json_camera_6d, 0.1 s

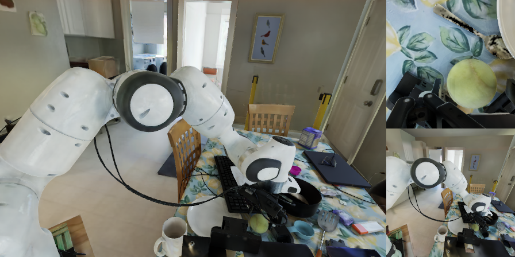R 253 351 717, -7 92 39, -65 -34 67, 79. Camera 655, 6 -91 -41
{"arm": {"position": [0.253, 0.351, 0.717], "rotation": [-0.753, 0.207, -0.625, -0.654, -0.343, 0.675], "gripper": 0.079}}

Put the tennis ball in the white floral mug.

{"arm": {"position": [0.257, 0.351, 0.722], "rotation": [-0.755, 0.234, -0.613, -0.654, -0.342, 0.675], "gripper": 0.079}}
